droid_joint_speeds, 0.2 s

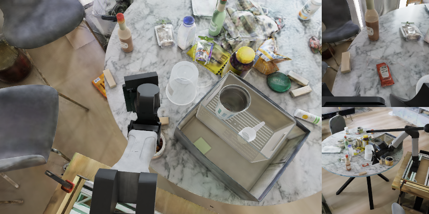R joints 18 100 45 22 -17 -6, 396 177 47, 67 53 -52, 58 -81 -7, 58. Camera 143 -5 749, 32 14 -94, 39 -92 0

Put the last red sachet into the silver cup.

[0.01, 0.00, 0.01, -0.03, 0.01, 0.00, 0.22]
